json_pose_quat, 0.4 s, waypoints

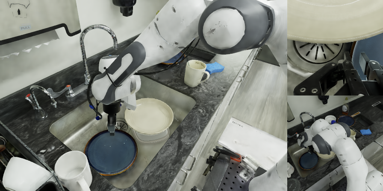R 613 92 -121, -15 19 -97, -63 74 24, 21. Camera 205 449 542, 44 -63 -64, -80 -60 5
{"arm": {"position": [0.613, 0.092, -0.121], "rotation": [0.038, 0.343, -0.931, -0.115], "gripper": 0.021}}

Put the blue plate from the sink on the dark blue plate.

{"arm": {"position": [0.593, 0.102, -0.061], "rotation": [0.045, 0.342, -0.932, -0.115], "gripper": 0.000}}
